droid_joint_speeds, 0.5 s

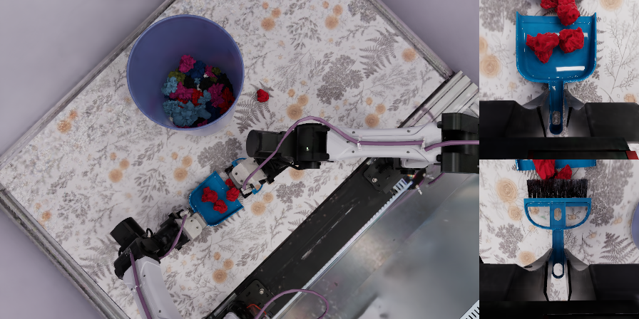R joints 43 98 68 -38 -17 -35, 246 -33 77, 8 46 -88, 99 -15 1, 18. L joints 2 104 58 -53 47 102, 277 216 27, -7 -74 -67, -99 11 -1, 21. Camera 271 37 970, 3 -3 -100, -70 -72 0

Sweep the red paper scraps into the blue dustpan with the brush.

[0.11, 0.18, 0.22, -0.01, 0.04, 0.10, 1.00, 0.00, 0.00, 0.00, 0.01, 0.00, -0.01, 1.00]
